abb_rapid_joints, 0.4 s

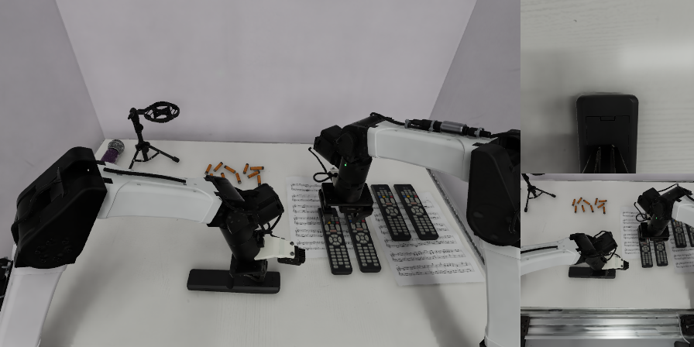R joints 33 117 97 -68 2 31, 336 -184 93, 4 -1 -100, -4 100 -1, 62. L joints -58 121 88 -43 9 33, 218 5 37, -2 -27 -96, -100 5 0, 10. Camera -176 7 670, 76 0 -65, 1 -100 2
T_ROB_R: MoveAbsJ [33.3,116.8,96.9,-67.8,1.6,31.5], vmax, fine, tool0;
T_ROB_R: g_MoveTo 61.8;
T_ROB_L: MoveAbsJ [-58.0,120.6,87.9,-43.0,9.3,33.5], vmax, fine, tool0;
T_ROB_L: g_MoveTo 10.3;

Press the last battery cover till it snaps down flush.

T_ROB_R: g_MoveTo 61.5;
T_ROB_L: MoveAbsJ [-58.2,118.4,87.4,-42.8,9.4,33.3], vmax, fine, tool0;
T_ROB_L: g_MoveTo 9.2;
